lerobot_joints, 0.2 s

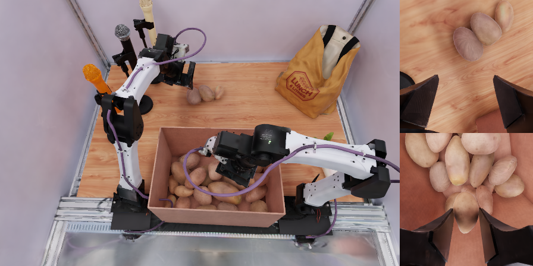R joints 79 79 82 -78 2 12, 50 -67 212, 10 25 -96, 92 -40 -1, 42. L joints -14 118 109 -51 13 3, 466 153 152, 43 -33 -84, -38 -91 17, 91. Camera -200 15 947, 48 6 -88, 3 -100 -5
{"right_j1.pos": 78.6, "right_j2.pos": 78.8, "right_j3.pos": 81.7, "right_j4.pos": -77.5, "right_j5.pos": 2.1, "right_j6.pos": 12.0, "right_grip.pos": 47, "left_j1.pos": -14.5, "left_j2.pos": 118.4, "left_j3.pos": 109.2, "left_j4.pos": -50.6, "left_j5.pos": 12.6, "left_j6.pos": 2.8, "left_grip.pos": 100}

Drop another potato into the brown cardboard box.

{"right_j1.pos": 79.4, "right_j2.pos": 76.9, "right_j3.pos": 81.4, "right_j4.pos": -75.8, "right_j5.pos": 4.5, "right_j6.pos": 12.6, "right_grip.pos": 0, "left_j1.pos": -14.1, "left_j2.pos": 118.2, "left_j3.pos": 108.6, "left_j4.pos": -49.3, "left_j5.pos": 14.9, "left_j6.pos": 3.0, "left_grip.pos": 100}
